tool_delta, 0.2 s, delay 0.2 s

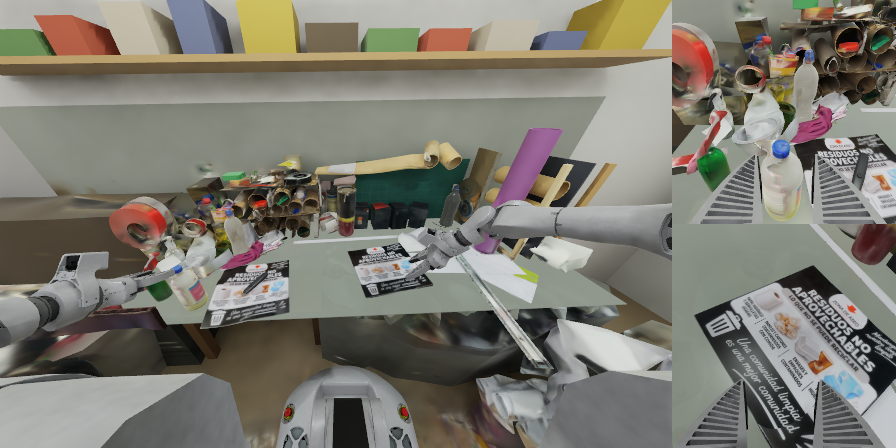R 301 564 576, -41 85 32, 42 -14 90, 78. L -555 422 421, -6 50 86, 100 0 7, 59. Base. Camera 651, -1 51 86, 100 2 0

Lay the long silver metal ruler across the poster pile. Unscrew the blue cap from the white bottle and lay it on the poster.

R444575474478505547502 L500500500500500500501 B500500500
